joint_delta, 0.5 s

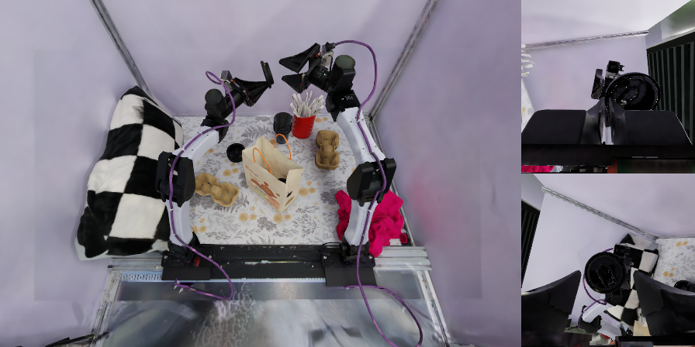R joints 11 114 119 3 -39 74, 512 -64 466, 63 77 11, 35 -15 -93, 84. L joints -19 116 96 39 31 -100, 506 8 412, 60 -75 29, -18 22 96, 8. Camera -184 4 957, 51 2 -86, 1 -100 -2

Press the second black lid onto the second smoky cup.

R505505508513501500501 L500502500500500500492
